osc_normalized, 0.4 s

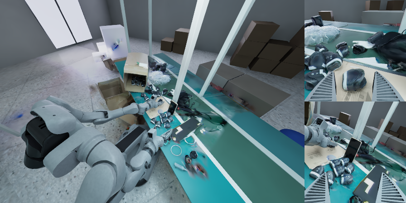R 356 -255 186, 92 1 -40, 14 -94 31, 119. L 717 -53 60, 89 -10 -44, -12 -99 -1, 90. Camera -2 -358 871, 59 33 -73, 50 -87 1

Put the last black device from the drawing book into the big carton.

[0.000, 0.000, 0.000, 0.000, 0.000, 0.000, -0.98, 0.003, 0.025, 0.000, 0.029, -0.004, -0.460, -0.54]
